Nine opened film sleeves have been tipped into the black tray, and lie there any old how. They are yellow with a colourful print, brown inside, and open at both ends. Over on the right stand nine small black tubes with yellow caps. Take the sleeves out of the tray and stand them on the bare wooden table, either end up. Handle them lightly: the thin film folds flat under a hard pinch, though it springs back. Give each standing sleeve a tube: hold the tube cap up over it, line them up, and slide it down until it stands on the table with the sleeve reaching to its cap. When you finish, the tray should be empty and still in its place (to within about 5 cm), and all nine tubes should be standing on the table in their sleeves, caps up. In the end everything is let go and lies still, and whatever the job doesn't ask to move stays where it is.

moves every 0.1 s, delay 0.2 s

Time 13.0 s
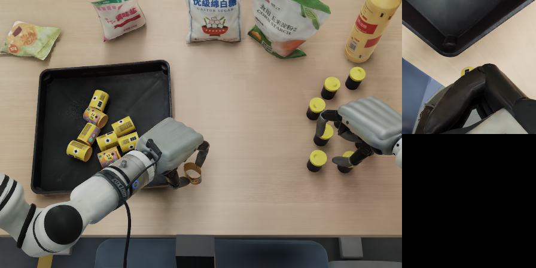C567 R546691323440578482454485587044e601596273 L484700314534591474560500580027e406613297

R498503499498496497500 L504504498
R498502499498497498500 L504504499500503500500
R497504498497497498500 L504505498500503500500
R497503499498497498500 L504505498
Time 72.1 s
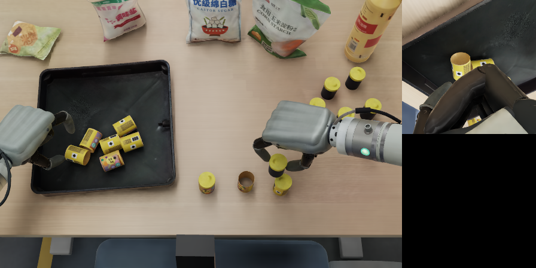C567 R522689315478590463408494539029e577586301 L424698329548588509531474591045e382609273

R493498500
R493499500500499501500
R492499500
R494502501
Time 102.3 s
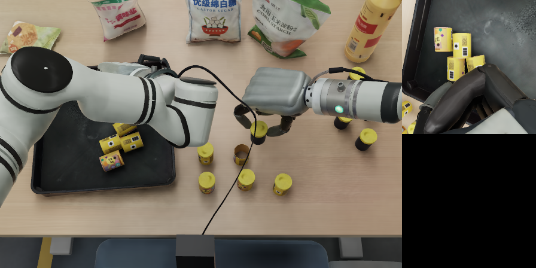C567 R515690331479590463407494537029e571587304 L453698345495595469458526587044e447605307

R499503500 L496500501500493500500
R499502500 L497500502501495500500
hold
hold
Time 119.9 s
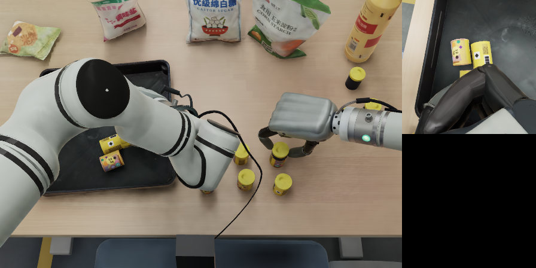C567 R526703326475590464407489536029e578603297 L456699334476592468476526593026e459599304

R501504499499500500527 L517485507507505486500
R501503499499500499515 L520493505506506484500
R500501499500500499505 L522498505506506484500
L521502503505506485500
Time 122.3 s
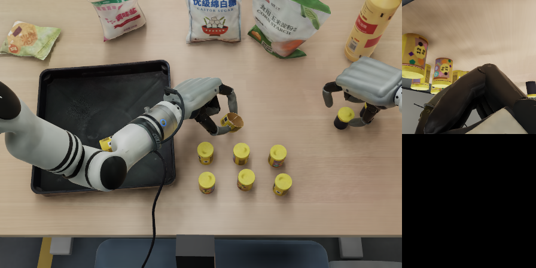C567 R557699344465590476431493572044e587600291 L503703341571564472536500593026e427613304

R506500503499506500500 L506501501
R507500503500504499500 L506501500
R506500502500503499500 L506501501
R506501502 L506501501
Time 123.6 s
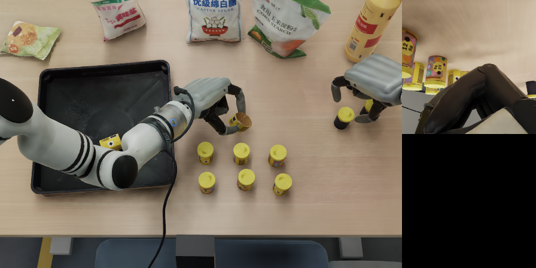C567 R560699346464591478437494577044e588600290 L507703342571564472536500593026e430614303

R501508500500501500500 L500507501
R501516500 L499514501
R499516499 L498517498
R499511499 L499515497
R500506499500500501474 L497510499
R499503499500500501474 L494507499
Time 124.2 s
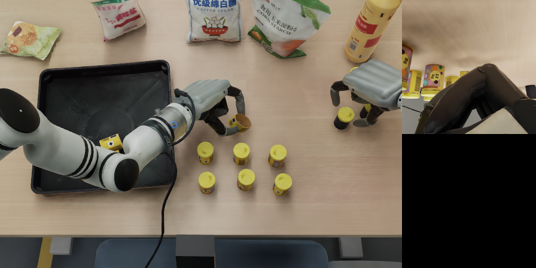C567 R561704346464591478438494578044e587604289 L507708343571564472537499593026e431617302

R499501500500500500487 L493506500
L493505501
L496504500500500500525
L498504499500500500525
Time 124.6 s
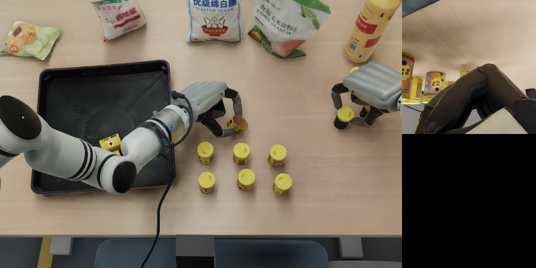C567 R561705345463590479438493578029e587605289 L505709343571564472537499593026e431619301

R499492500 L499503498499500500514
R499484500 L499502498499500500505
R496476502500499500500 L499501499
R493474503
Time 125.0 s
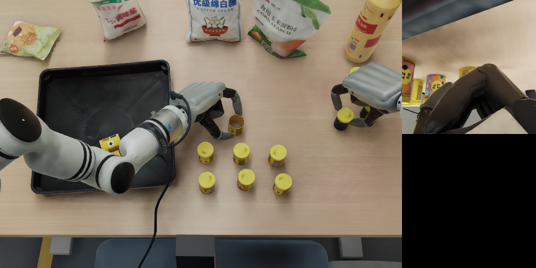C567 R560704345464590478438494578029e587603289 L504710343571564472537499593043e431619300

R484478503501497501500 L498490499
R478484503501496501500 L497479499
R473489501501495500500 L486476504501496504500
R473490501500495500500 L475480506501494508500
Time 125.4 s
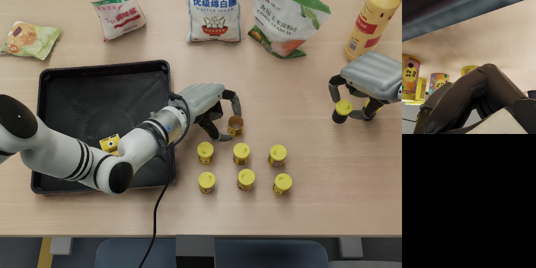C567 R555695345464590476435494575029e588593292 L503707342571565471537501593044e429616302

R473492502500495501500 L469486504500492511500
R473494503501495500500 L468489504500492513500
R472495501501495500500 L468492503499492513500
R471495500500495501500 L468493503500492514500
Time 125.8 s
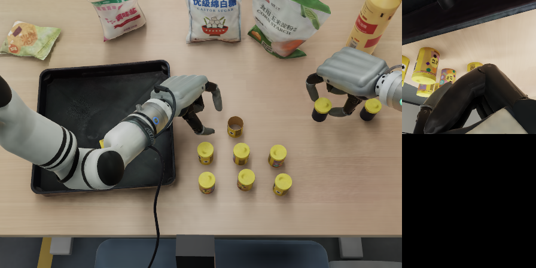C567 R544692345467591474429494570029e585590295 L491702343562576478527505596044e426606307

R471495501500495501500 L467494503500493514500
R471495501500495501500 L468495503499493514500
R472495500500495501500 L466495504498493514500
R474496500500495500500 L468495504498493514500
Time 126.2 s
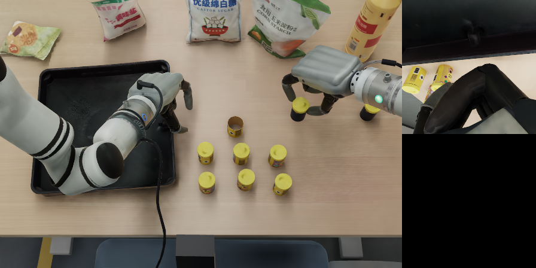C567 R533691344468590471424494565029e581588298 L477701343547587482515512598044e428598310

R477497500500494500500 L468495504497493514500
R480497501501494501500 L469495504497494514500
R484498501501495500500 L473495504496494514500
R485497501500495500500 L476496503496494514500
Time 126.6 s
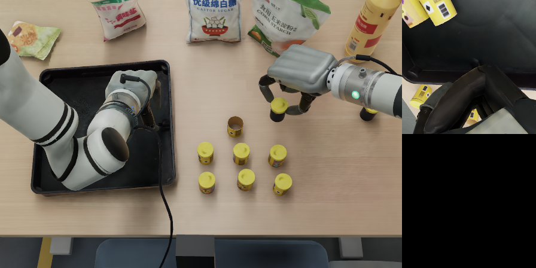C567 R524690344471590469419494559029e577587301 L463700344530594482502518598044e433591311

R487497501500494501500 L482496504496494514500e516491500
R489499501501494500500 L486496504495495514500e517494499
R491500500501494500500 L491498503494494512500
R491499500500495500500 L493499502494494512500
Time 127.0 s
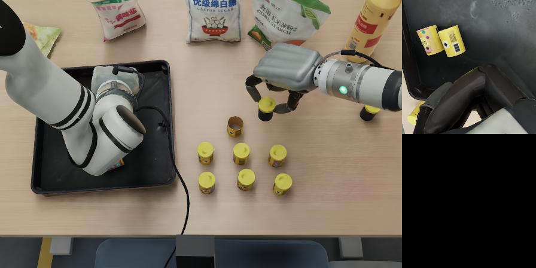C567 R519689344473590467415494553029e574588302 L453699344510597476489525596044e439587312

R492499500500495500500 L495499502493495512500
R491499500500494500500 L496499502493495512500
R495499501501496500500 L501500502497496506500
R495499501 L501500501497497505500
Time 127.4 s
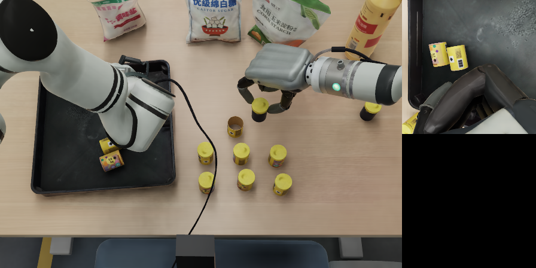C567 R516689343475590464412495547029e571588304 L448698345494594465477532592044e446587311

R495500500500498501500 L496500499494497508500
R494500500 L498500502495497507500
R496502500 L498500501497497505500
R498503500 L497500500497498504500
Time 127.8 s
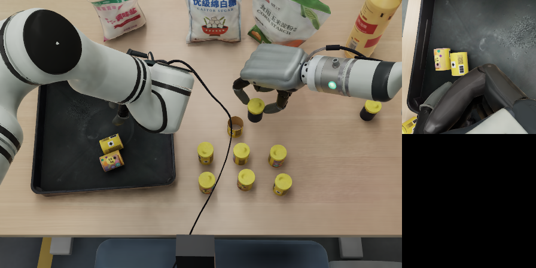C567 R515689344476590464411494545029e570589304 L446698345486590459471536589044e451591309

R499503501 L496500500498499503500
R500502501
hold
hold
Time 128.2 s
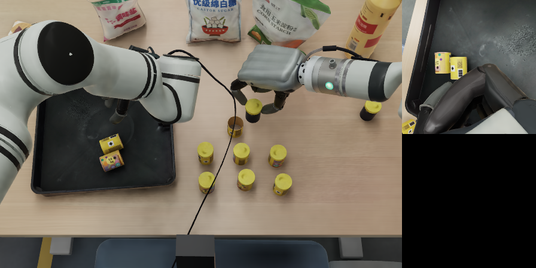C567 R514691344476590464410494544029e569590304 L445698346483588456468537587044e453593309

hold
hold
hold
hold
R492500499 L500505490
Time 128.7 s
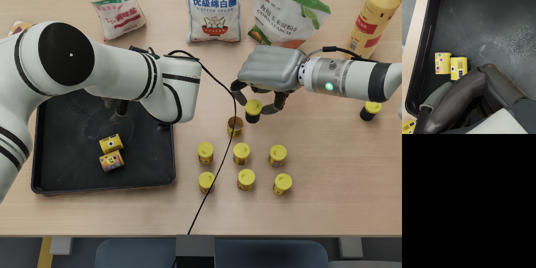C567 R514691343476590464410494544029e569590304 L445698345483588456468537587044e453593308

R484501498 L499509482
R478501497 L498511480498500501500
R479502498 L498510485
R486505499 L499511490499499502500
R492508499 L498511492
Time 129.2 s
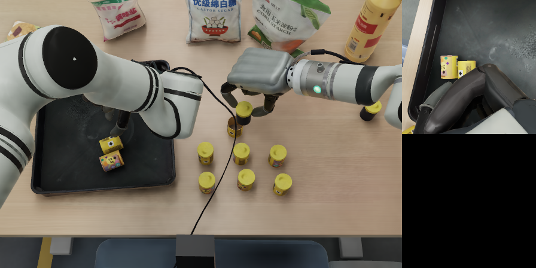C567 R508692343476590465411494544029e567591305 L445702339484588455467538586044e454595308

R498507500 L499510495
R499505500 L499509497499500501500
R500502501 L500506499
R500502501 L501506498
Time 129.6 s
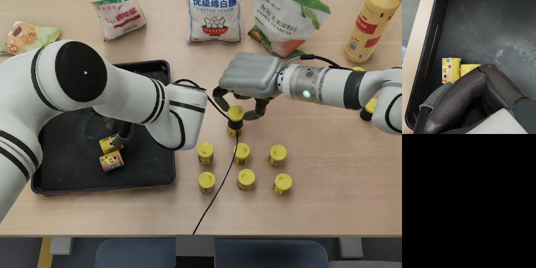C567 R506694342476590464411494544029e566593305 L445705337482587454466538586044e455599306

R500503501 L501507498
R500503499 L500506498
R499503499 L500506499
R500504500 L500507499
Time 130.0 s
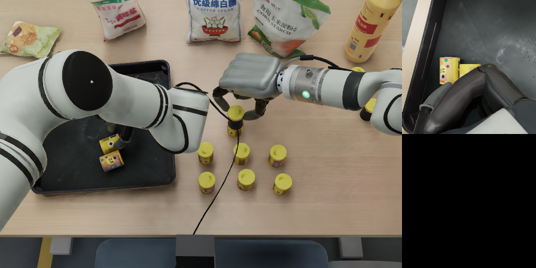C567 R506695343476590464411494544029e566595305 L445707336482587454465538586044e456601305

R500503500 L500506499500500500478
L500504499500500500478
L500502501500500500490
L500501500
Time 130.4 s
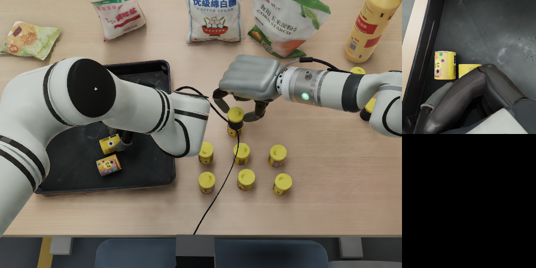C567 R506696343476590464411494544029e565596305 L446709335482587454465538586026e456603305

hold
hold
R500505500 L499492501
R500511500 L499483502
R500516498 L504476506503502497500
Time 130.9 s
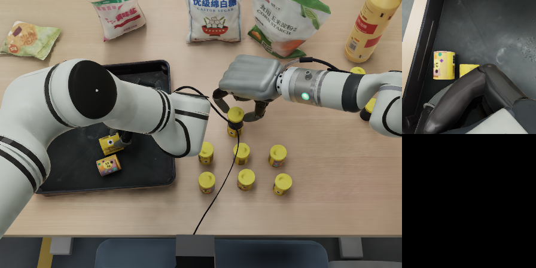C567 R506696343476590464411493544029e565596305 L445709335481587453465539586026e456602305

R500516498 L510474507505503495500
R500514499 L517479506508507491500
R500512500 L524484505510509487500
R500508499501500499526 L525488501509511486500
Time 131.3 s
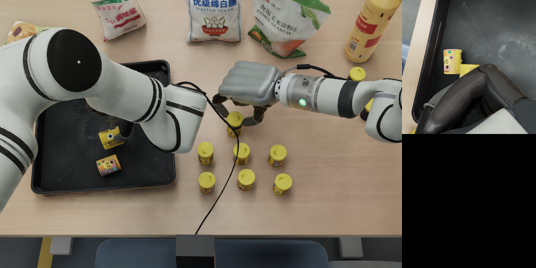C567 R506703343476590464411494544029e564602304 L449701337488591461471534589026e453592308

R500505499500500499526 L525490502509511485500
R500502500499501500515 L525492501507511485500
R501501501500500500506 L524494500506511485500
R500500500 L524495500506511485500e478503505
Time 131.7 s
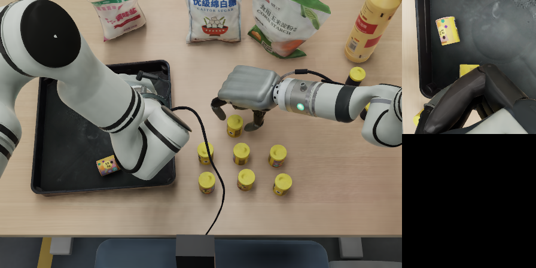C567 R506705342476590464411494544042e563604303 L460697338503596473489527596026e450586310

R500499499 L524495500505511485500e475507504
R505491500 L524495501504510484500
R510483502 L524495502504510484500
R521484505501504500500 L523496501502510484500
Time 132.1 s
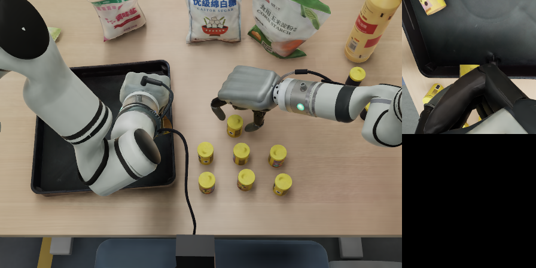C567 R506704342476590464411494544044e564603303 L473695338524595479512518598026e441587311

R530491503501506500500 L524496500501511484500
R536497503500508500500 L523496502501511484500
R536498504500508500500 L523496503501511484500
R536499503500508500500 L523497503500511484500
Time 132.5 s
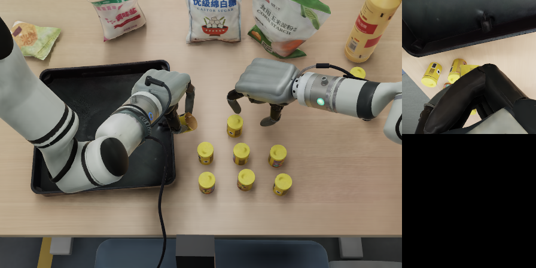C567 R517700344474590467414493550044e570599302 L484693338543587476531510595026e431591311

R536500503500509500500 L523497503499511485500
R536500503500509500500 L523498503498511486500
R536500504500508500500 L525498503498510487500
R537499504500508499500 L524500502499506493500
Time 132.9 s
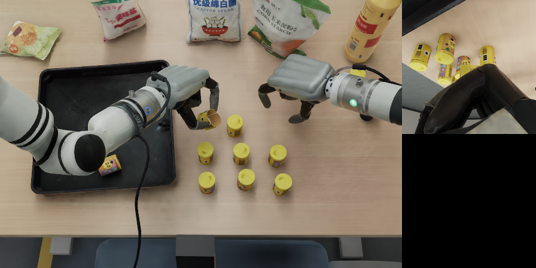C567 R530699345470590470420493560044e577598299 L495691339558575467547502588026e423596310

R537500504500508499500 L526501502500503498500
R536500503500508500500 L529501500
R536500503500508500500 L529502500
R536499503500508500500 L525505500
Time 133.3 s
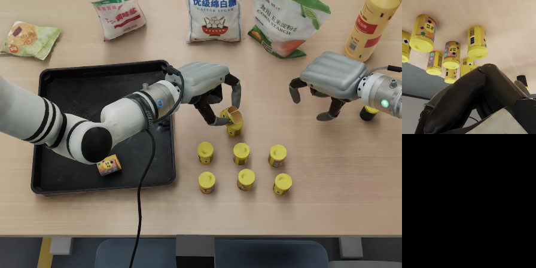C567 R545699347467590473427494568044e582599295 L505691340561571463552500586026e424600309

R537499504500508499500 L522506499
R533500503500508499500 L517508499
R529500503501508499500 L514508499
R524500502500508500500 L511509500
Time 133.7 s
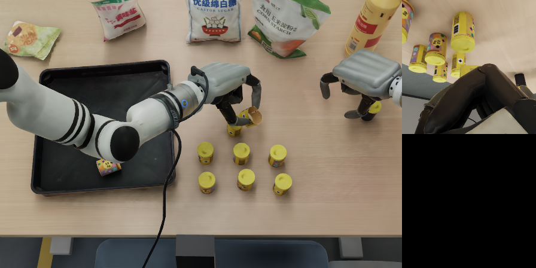C567 R558699348464590477435494576044e586600292 L513694340561570463552500585026e431603308

R521499503500508500500 L510508500
R517499503501508500500 L508507500
R514499502500509500500 L507506499
R511500501500509500500 L507505500
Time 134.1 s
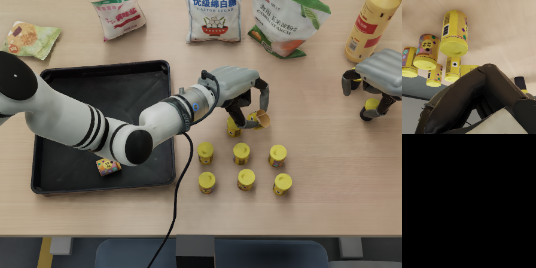C567 R566699349462590480443494582044e589600289 L516697341560571463552500586026e434606307

R511499502500509500500 L507505499
R507499501500505500500 L505502499
R507499501500504500500 L504502499
R507499501500506500500 L505503500
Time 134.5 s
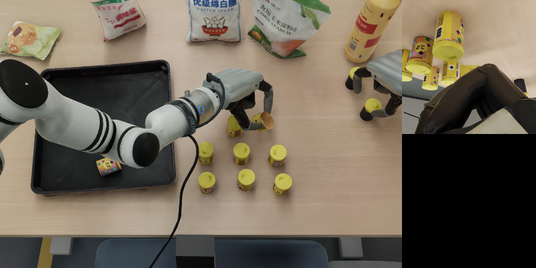C567 R570699350460591485453494588044e591599288 L518700340560571463552500585026e436609306

R507500501500506500500 L505503500
R506500501500504500500 L505503500
R507500501500503500500 L505503500
R507500500 L505503499
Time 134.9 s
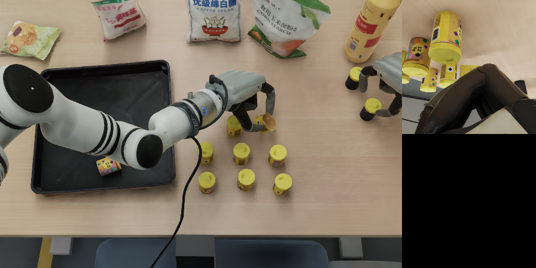C567 R572699350460591488458494590044e591598287 L519701341561571463552500585026e437610306

R505499501 L504502499
R502499500 L502500500
R501500500
hold
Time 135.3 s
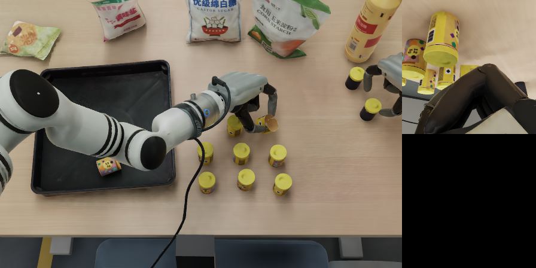C567 R574699350459591488460494591044e592599286 L520702341560571463552500585026e438612305

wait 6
R500508499 L500507500
R500516499 L500514500
R500516498 L499516499
R500511499 L499514498
R500505500500500500474 L496510501
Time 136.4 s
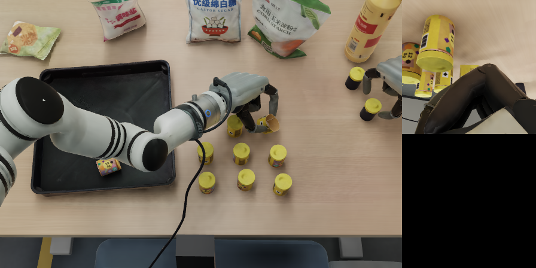C567 R574703350459591488460494591044e591602286 L521704341561570463552499585026e439614304

R499502500500500500474 L492508502
R500500500500500500487 L490506504
L490506504
L493505502500500501525
